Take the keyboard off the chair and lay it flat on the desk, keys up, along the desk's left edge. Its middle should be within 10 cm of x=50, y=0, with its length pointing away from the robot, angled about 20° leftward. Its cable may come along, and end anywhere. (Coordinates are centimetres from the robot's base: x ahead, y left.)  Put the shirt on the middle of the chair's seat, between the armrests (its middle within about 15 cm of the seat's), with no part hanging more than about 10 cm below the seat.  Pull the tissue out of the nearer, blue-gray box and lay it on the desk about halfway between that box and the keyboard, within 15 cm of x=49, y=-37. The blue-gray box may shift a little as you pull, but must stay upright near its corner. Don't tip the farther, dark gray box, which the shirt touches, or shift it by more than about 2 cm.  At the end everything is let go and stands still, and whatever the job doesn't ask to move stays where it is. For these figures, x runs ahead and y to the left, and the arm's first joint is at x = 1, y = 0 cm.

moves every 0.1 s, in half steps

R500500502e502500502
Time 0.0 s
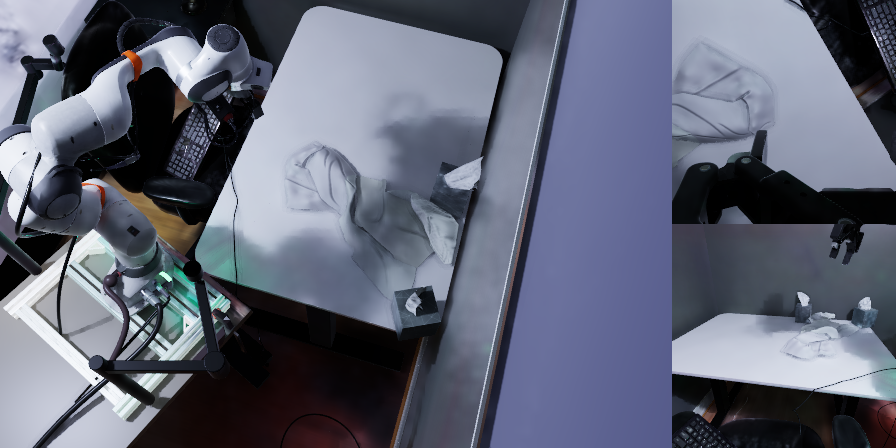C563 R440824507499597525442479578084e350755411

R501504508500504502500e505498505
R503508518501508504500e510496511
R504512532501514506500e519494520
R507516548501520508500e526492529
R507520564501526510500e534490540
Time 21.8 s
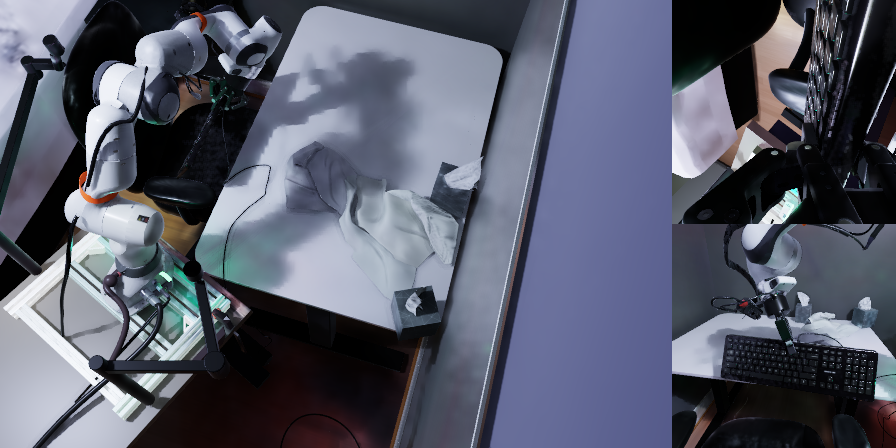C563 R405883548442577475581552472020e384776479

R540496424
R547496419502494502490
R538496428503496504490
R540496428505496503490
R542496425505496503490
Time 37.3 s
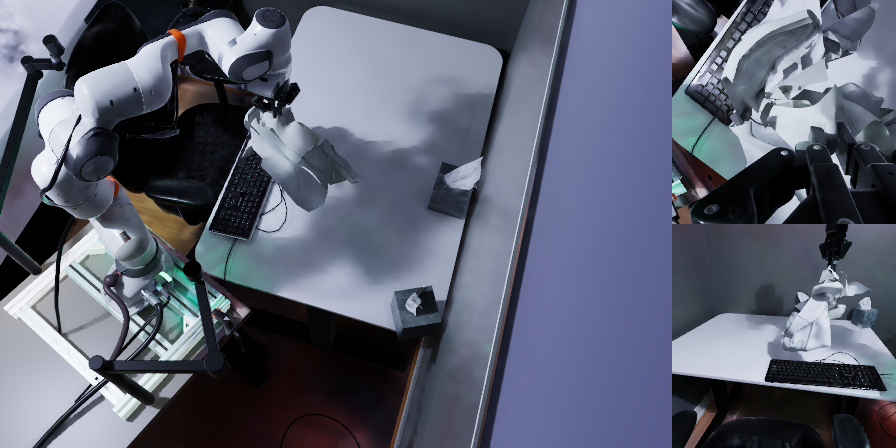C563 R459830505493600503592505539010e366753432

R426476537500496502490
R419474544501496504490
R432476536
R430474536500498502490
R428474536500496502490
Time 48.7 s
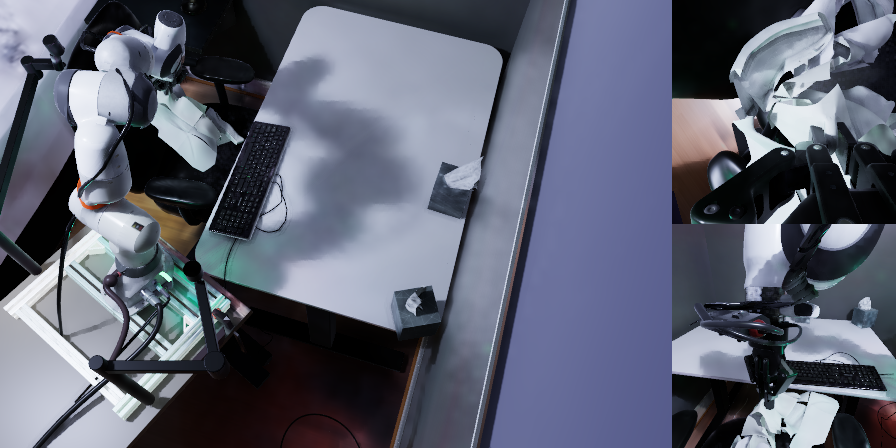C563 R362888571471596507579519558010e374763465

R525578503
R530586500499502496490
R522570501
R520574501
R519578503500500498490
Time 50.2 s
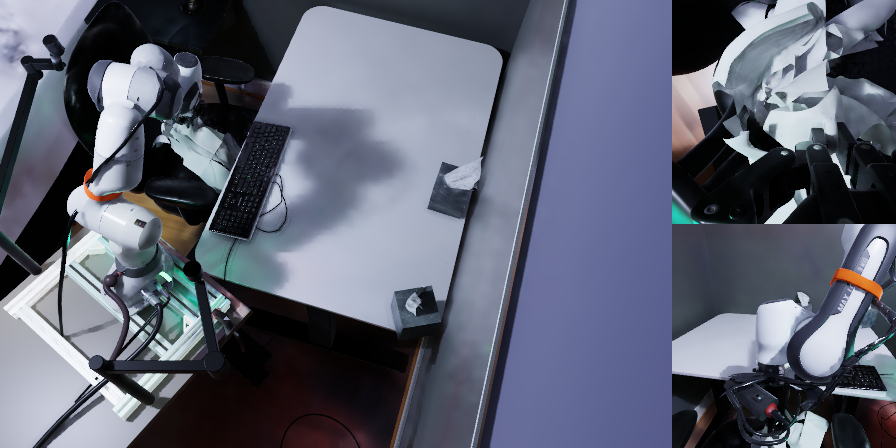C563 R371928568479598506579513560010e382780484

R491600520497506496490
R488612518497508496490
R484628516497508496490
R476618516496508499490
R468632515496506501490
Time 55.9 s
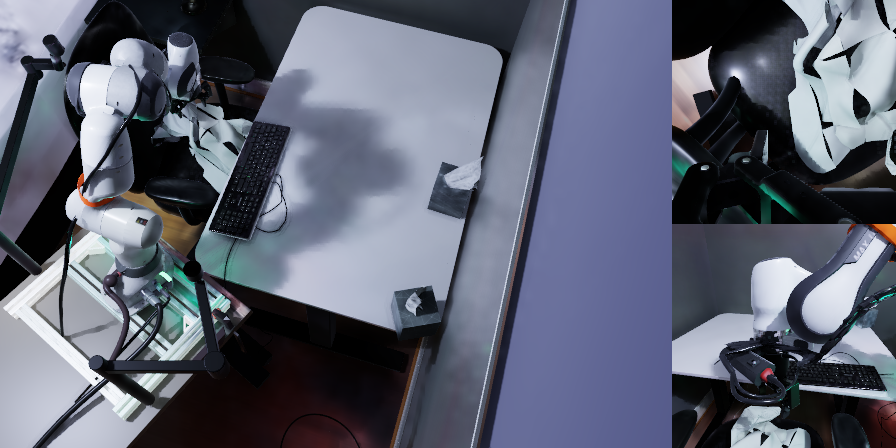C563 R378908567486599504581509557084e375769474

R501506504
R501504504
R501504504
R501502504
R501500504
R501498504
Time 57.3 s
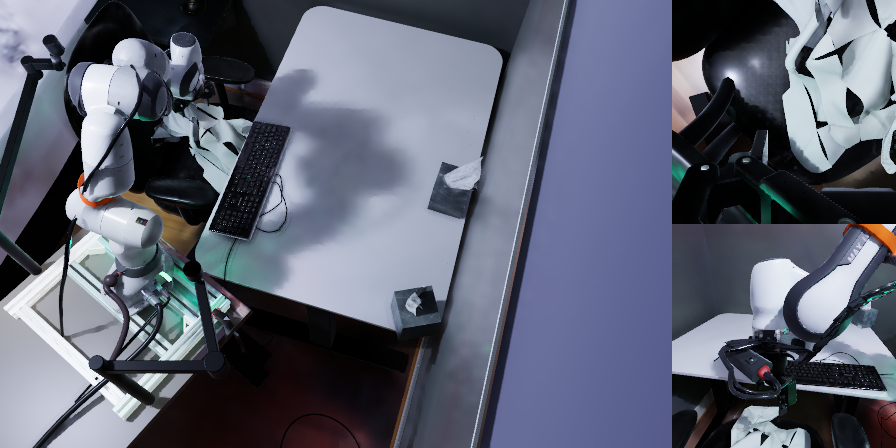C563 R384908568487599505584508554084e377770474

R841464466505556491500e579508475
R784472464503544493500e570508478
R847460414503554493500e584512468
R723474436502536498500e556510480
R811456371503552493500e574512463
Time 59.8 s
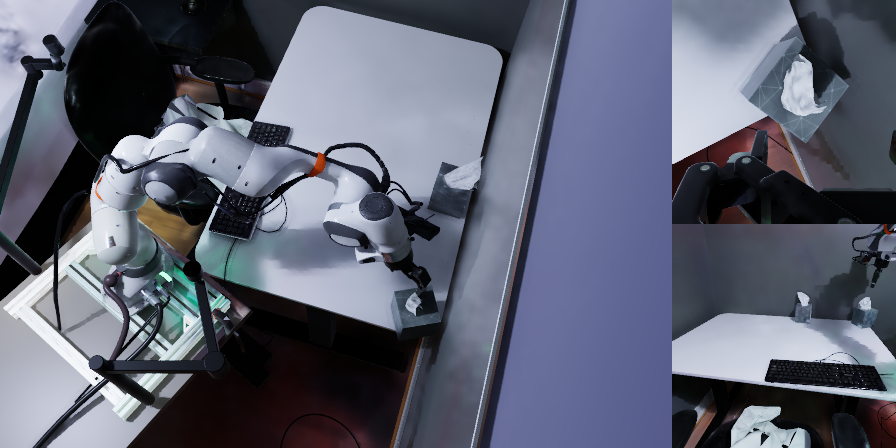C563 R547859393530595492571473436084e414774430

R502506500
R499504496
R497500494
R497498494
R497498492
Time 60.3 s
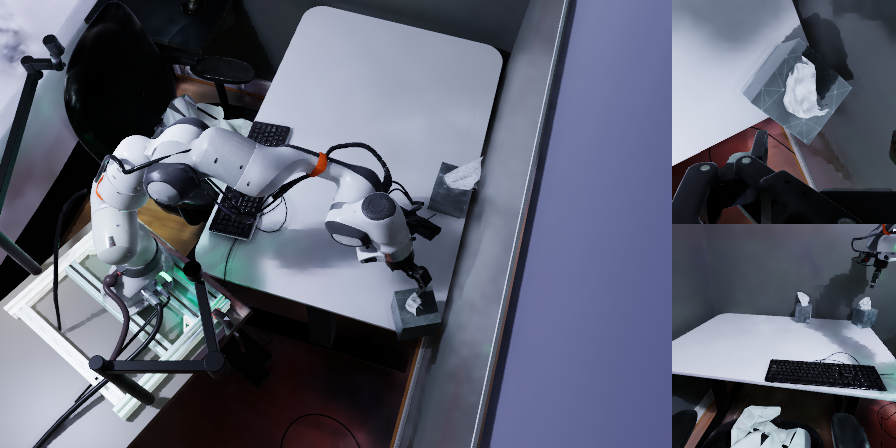C563 R547859394528596493572474435084e415774430

R499500496
hold
hold
hold
hold
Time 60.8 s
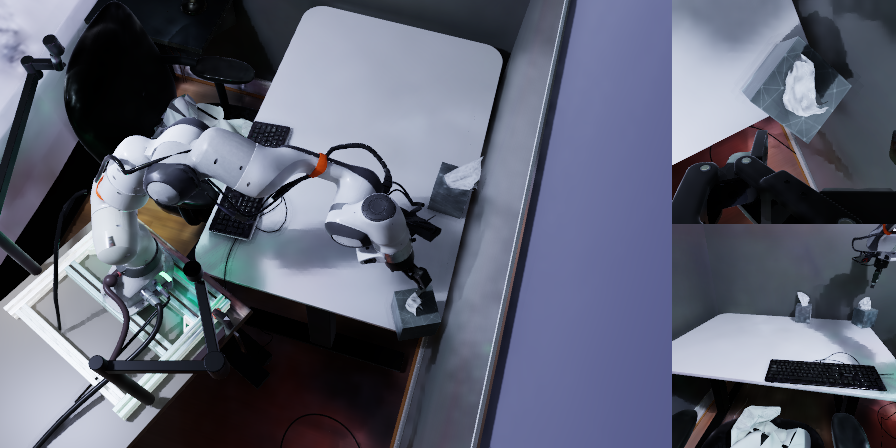C563 R547859393528596493572474435084e415774430

hold
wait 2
R505528493
R511558490500502500500
R513554490
R518568485
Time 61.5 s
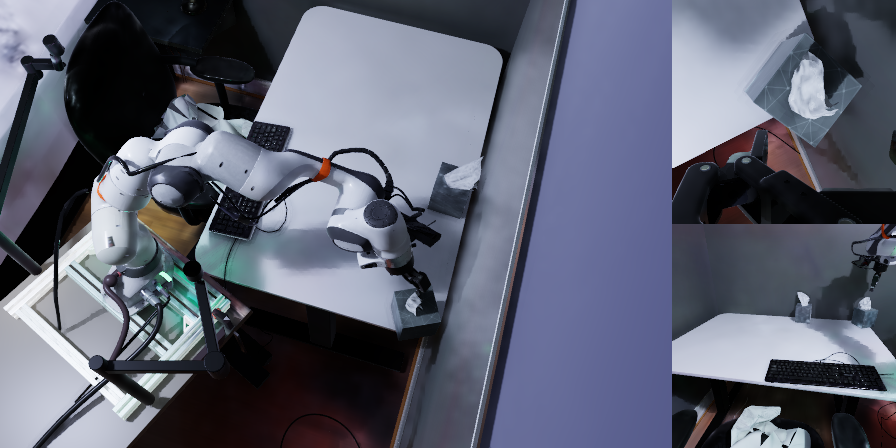C563 R547866393527596494572476435084e418777430

R524574484
R526572486497502494500
R530576486497502494500
R533580489
R533572491
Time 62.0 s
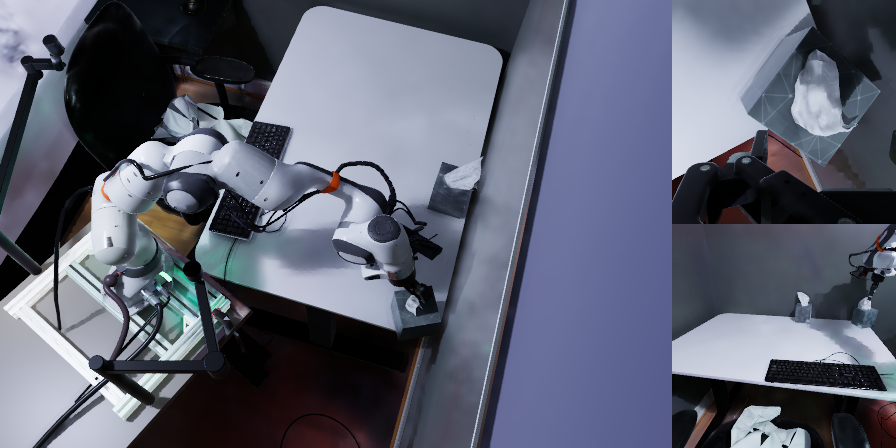C563 R550880391527596494571476434084e423783429

R533564491
R529548492
R527536492
R523522495
R520514495
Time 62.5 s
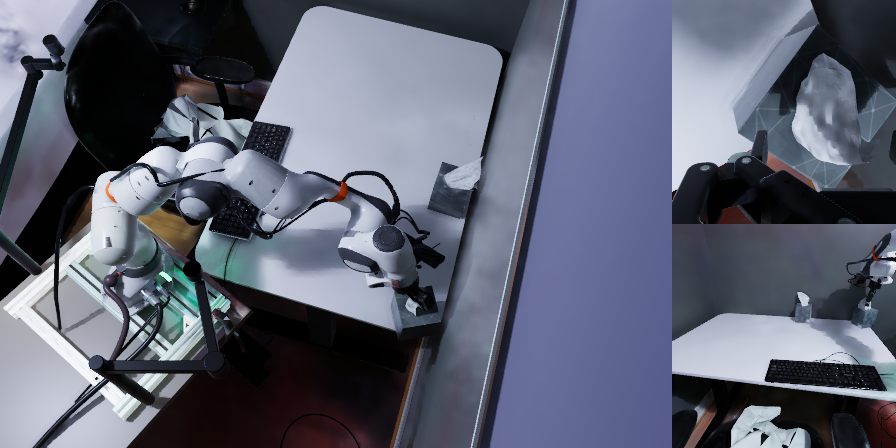C563 R553890390527596493571476434084e428789429

R516504498497500496460
R512500498497500496460
R510496499497500496460
R508496499497500496460
R508496499497500496460
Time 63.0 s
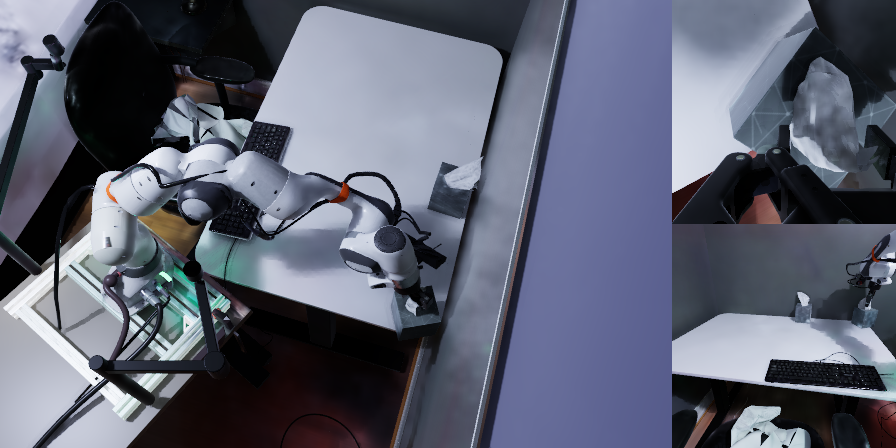C563 R554891390527596493571475434050e429790428

R506498499497500496460
R504498499497500496460
R502502500500500498464
R498504500500500500469
R498504500500500500469
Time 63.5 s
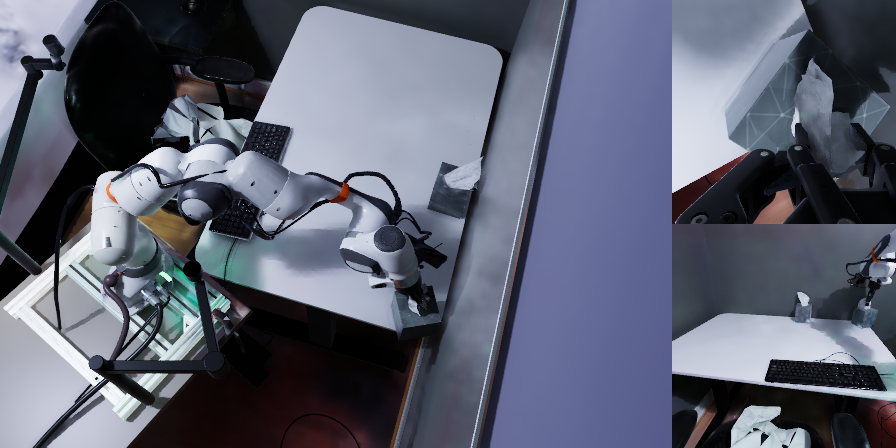C563 R555890389528596493571474434031e429790428

R498504500500500500469
R498504500
R498504500
R498504500
R498504500
R498488500
R498472500
R498456500
R496440501
R489420510
R478406519
R464394533
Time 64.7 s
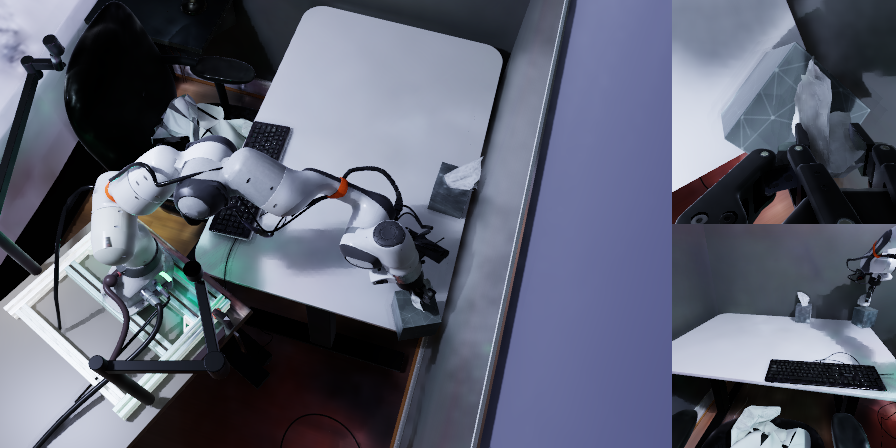C563 R556882391531595493570472434030e427787429

R451388541
R445396540499502506490
R441408537499504506490
R446436520499504508490
R454462506499506508490
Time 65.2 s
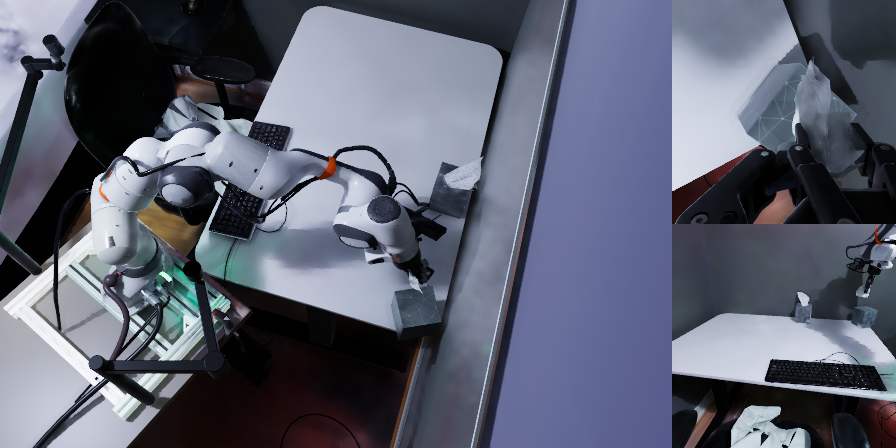C563 R553868398532595494571472436030e420779432

R461478497499506508490
R467486493497506507490
R471486494497506507490
R473482496497504507490
R478480499499504504490
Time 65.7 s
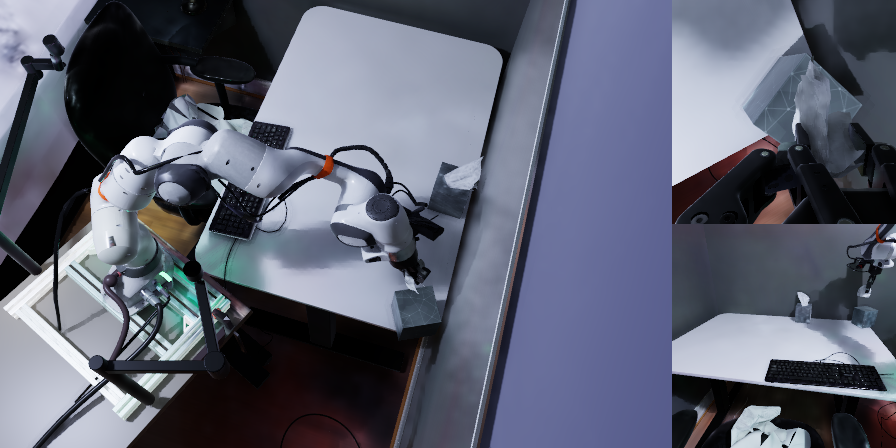C563 R550867398529595492571473435030e419778432

R484484500
R490490499
R496500501
R500504500
R504506499
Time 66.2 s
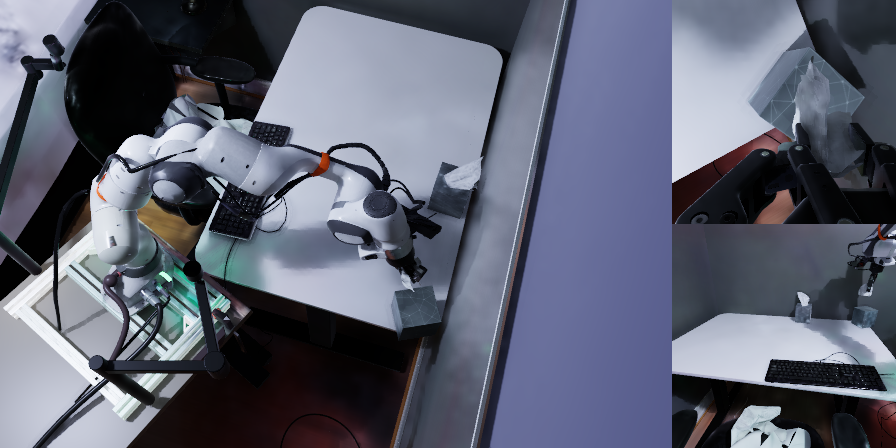C563 R548865398528596492570474434030e417776432

R504504499
R506502499
R506500499
R506500499
R506500499
R506500499
R506500499
R506500497
R506500497
R506500497
R506500497
R506500497
R506502499
R506502499
R504502499
hold
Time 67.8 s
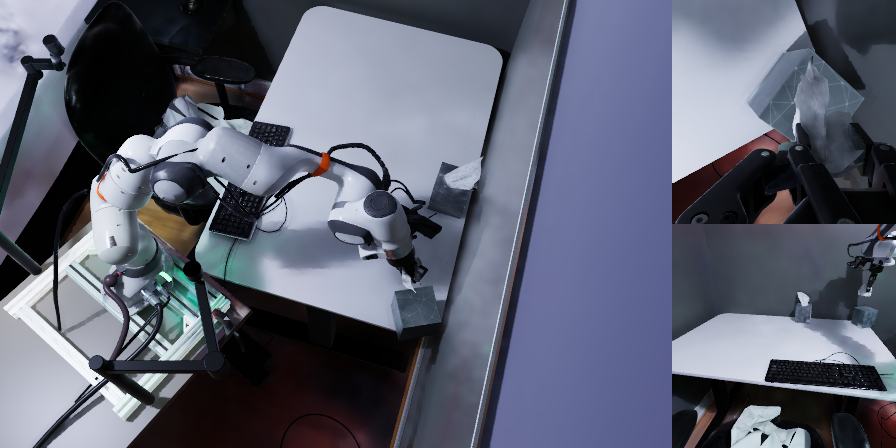C563 R549865398529595492570473434030e417776432

hold
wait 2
R483506521497500507490
R468514543494502513490
R449520566491502520490
R435526582491502523490
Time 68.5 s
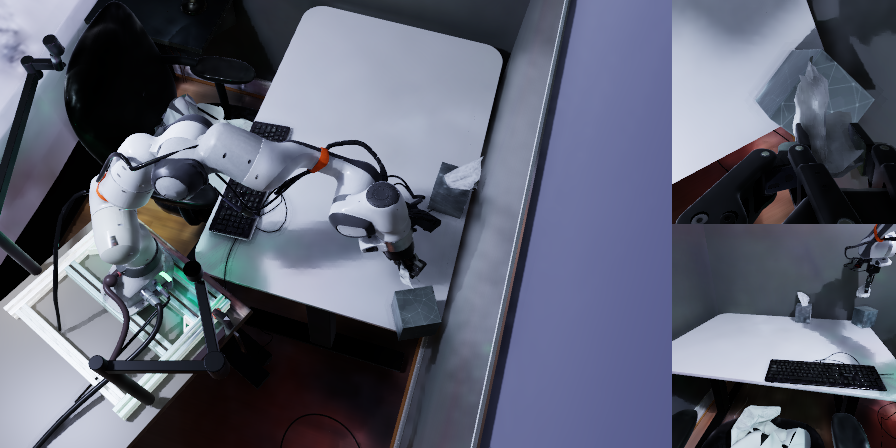C563 R547867403524596488572474435030e417776435

R427526585489502524490
R436518560493502519490
R433516556493504519490
R427516555493504521490
R418518564491504523490
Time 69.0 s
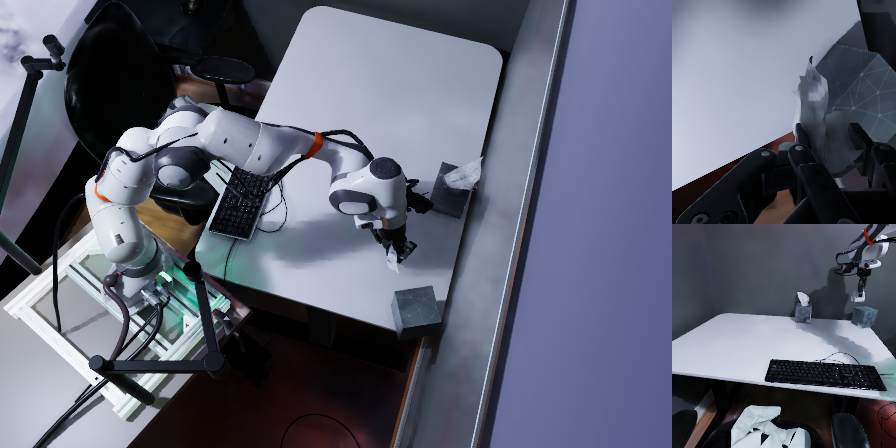C563 R539872416513597481574478436030e415776441

R429514555495504519490
R430516558495502519490
R426520559493504521490
R420524566491504525490
R433518552493502519490
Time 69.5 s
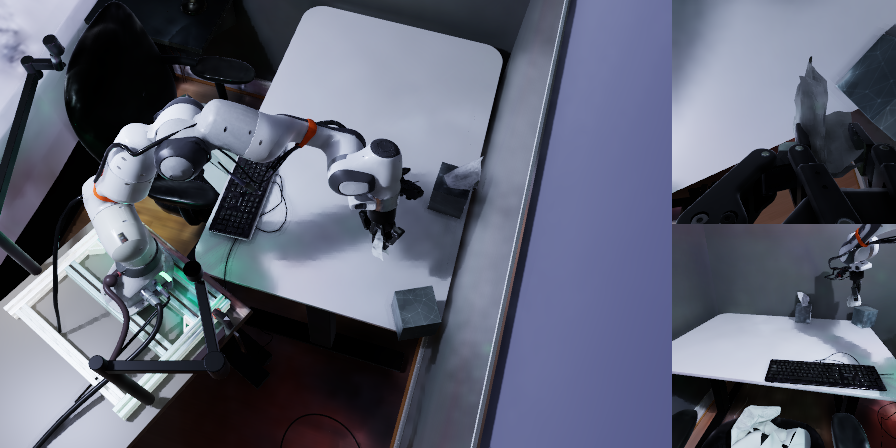C563 R530876427501597476575483436030e414776447

R437526553493502519490
R435534554491502521490
R430542560490504526490
R445534550491502521490
R449536552491502520490
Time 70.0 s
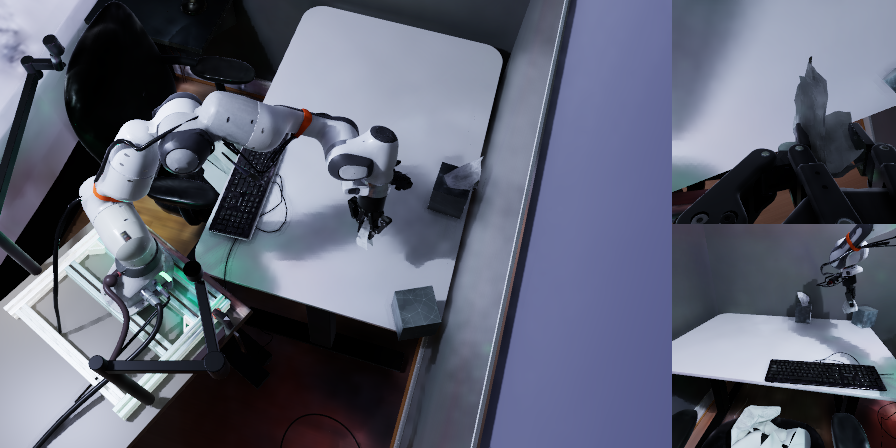C563 R520882438490595470576488436030e414778452

R451540553489502522490
R446546558487502524490
R458536548491502520490
R460542548489502520490
R460546548489502522490
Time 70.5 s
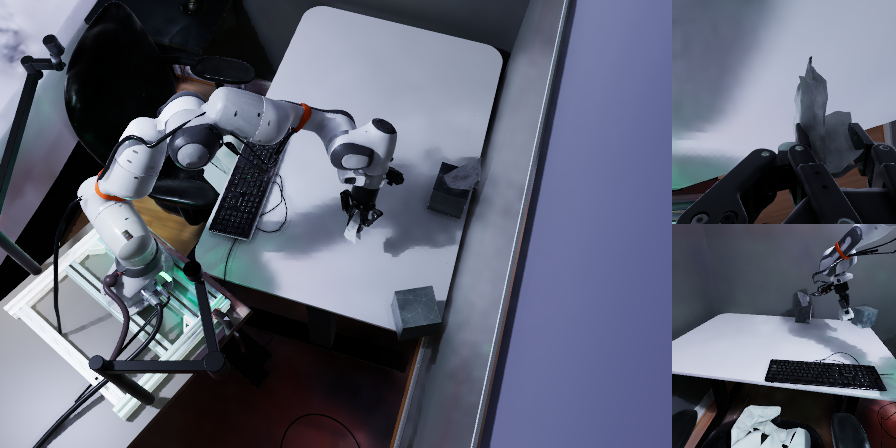C563 R513891447479591464576492435030e416784458

R455554553488502526490
R466544543491502520490
R468550545491502520490
R466556547491502521490
R465560549491502523490
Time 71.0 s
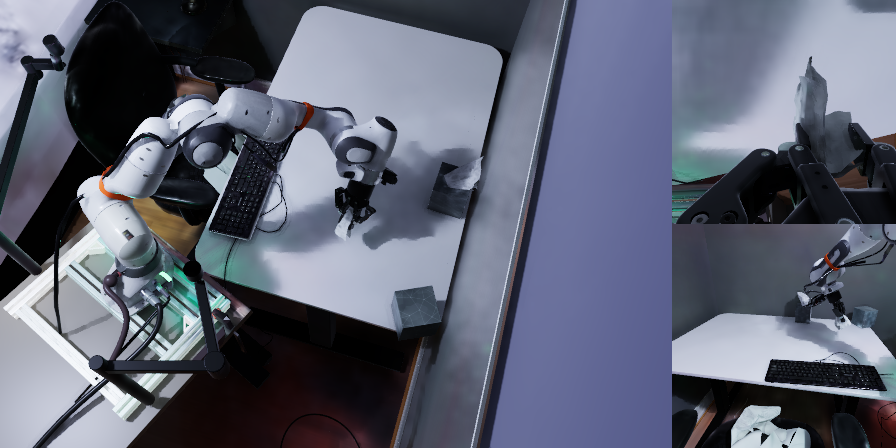C563 R506901454469585458576496435030e420793463

R473568540496502517490
R484574529500502512490
R488564518503504508490
R492552513505504505490
R496536515507504503490
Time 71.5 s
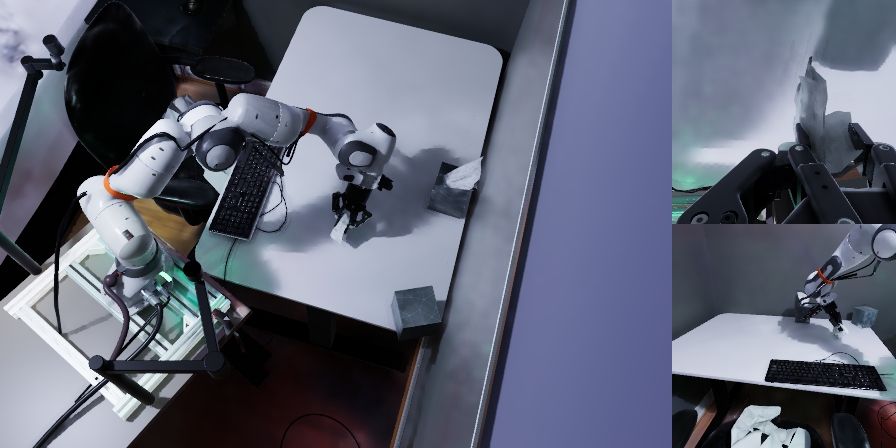C563 R504913456464581453577497436030e424802466

R498524516508504503490
R498514516508504503540e503512504
R498508516508504503540e503508504
R498504514508504503540
R496502513507502503533
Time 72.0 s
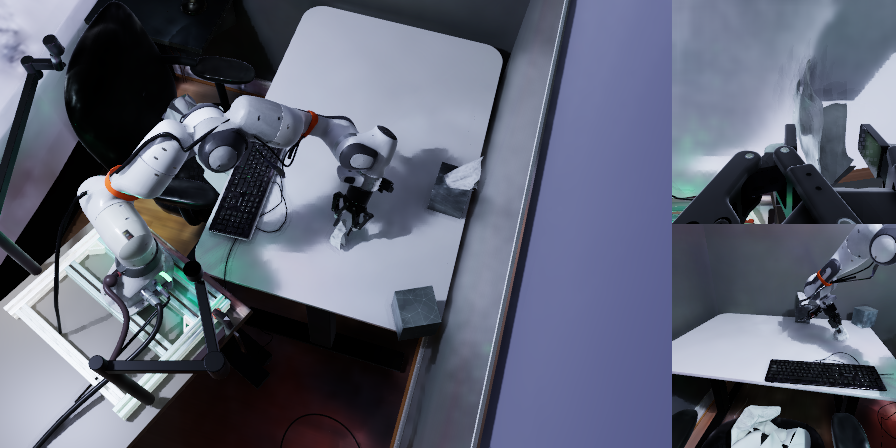C563 R504915457464581454576497435050e424804467

R494502513507500503525
R492502513507500503516
R493500511507500503507
R495498507
R496498501
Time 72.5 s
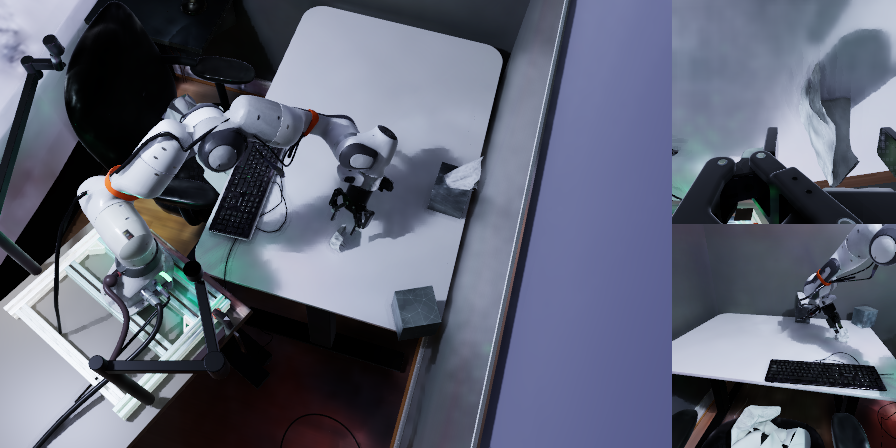C563 R504915458463582457575499434070e424804467

R496498499
R496498499
R496498499
R496498499
hold
R498474500502500498500
R498448500505500495500
R498408502513500490500
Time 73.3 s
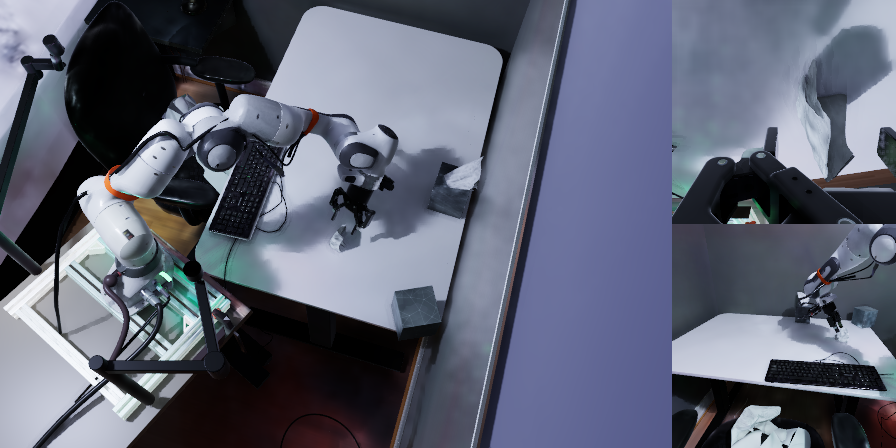C563 R505913458464583457576499435070e423802467

R492376503518500487500
R488356502522502485500
R484352502524502482500
R480376503520500485500
R478402503518500485500
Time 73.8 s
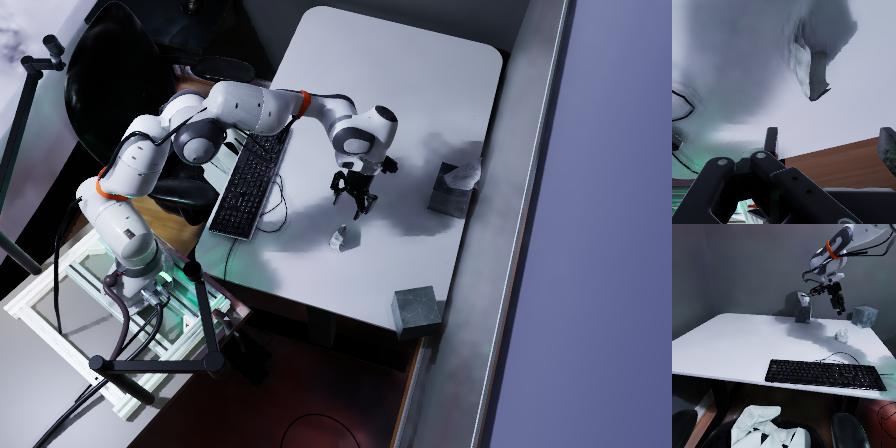C563 R506888459471590467575500434070e416786462

R480446501511498490500
R484478498507498493500
R490500497503498495500
R493508497
R498506498
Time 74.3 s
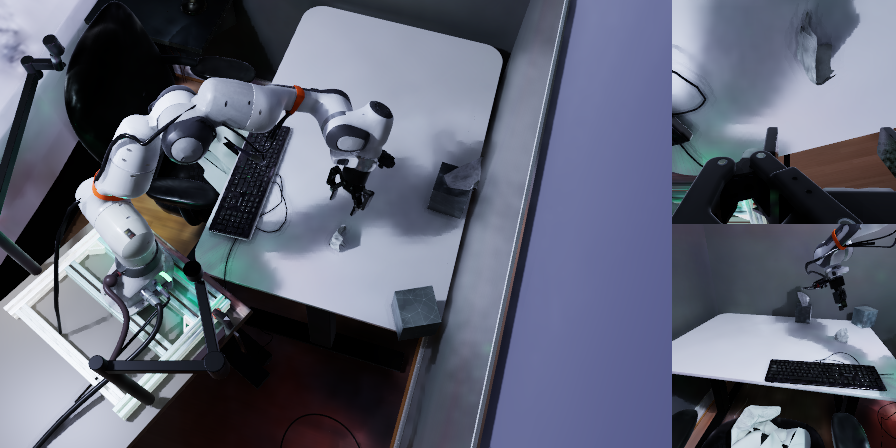C563 R504883459472591471575502434070e412780459

hold
hold
R498496498
R498494498
R497496496
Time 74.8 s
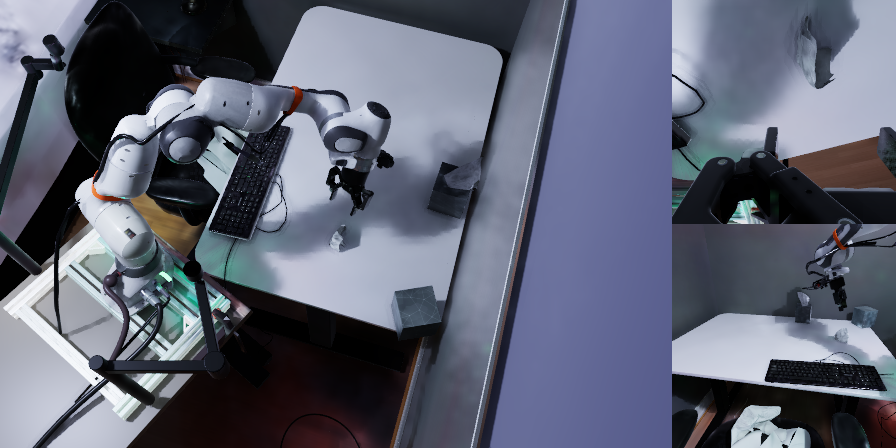C563 R504883459474592471575501434070e411779459

hold
hold
hold
hold
hold
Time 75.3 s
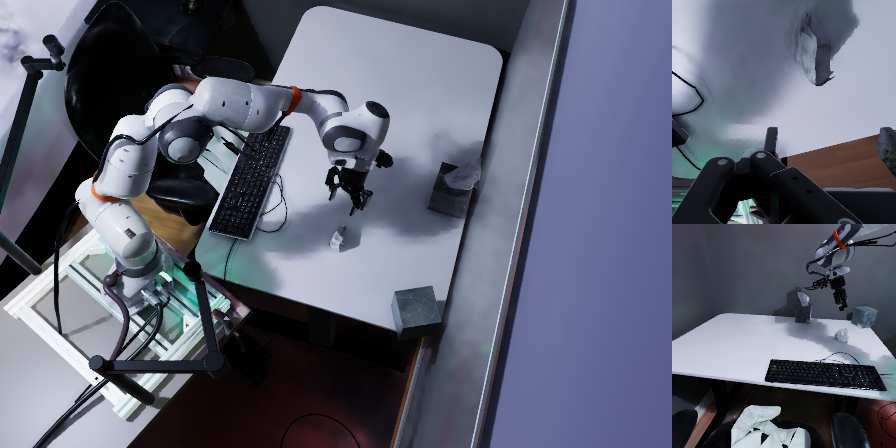C563 R504883459474592471576501435070e410778458

hold
hold
hold
hold
hold
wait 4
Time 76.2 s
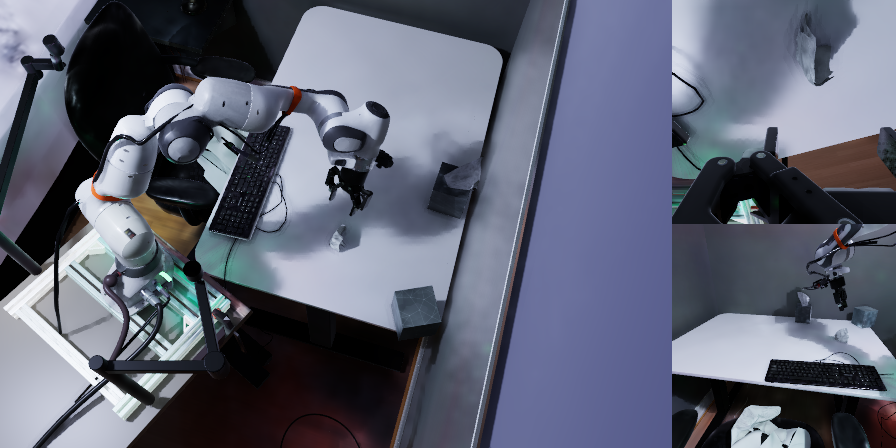C563 R504883459474592471575501434070e410778458

hold
hold
hold
hold
hold
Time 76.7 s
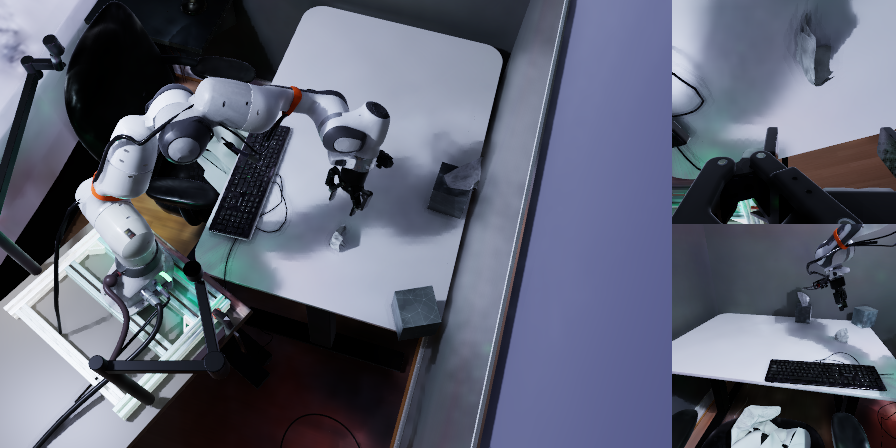C563 R504883459474592471575501434070e410778458

done
